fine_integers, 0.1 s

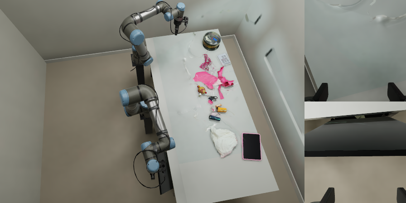R -49 -878 280, -1 0 -100, -5 -100 0, 88. L 406 376 299, -1 0 -100, -28 -96 0, 88. Camera -65 -995 1866, 6 39 -92, 99 -16 0
-4920,-87829,27976,-31371,823,167,8760,40649,37640,29859,-31091,4371,89,8760

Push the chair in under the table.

done
